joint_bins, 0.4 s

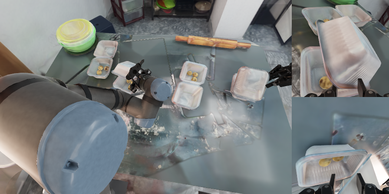R joints -110 -139 -56 -110 123 62, 614 -500 111, -26 68 -69, -95 -6 30, 37. L joints -107 -111 -128 0 131 -70, 537 162 126, 58 51 -63, 80 -52 30, 35. Camera 65 -25 781, 49 15 -86, 19 -98 -6

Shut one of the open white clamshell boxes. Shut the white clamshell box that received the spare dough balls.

127 134 121 142 121 141 117 128 137 131 101 117 111 115
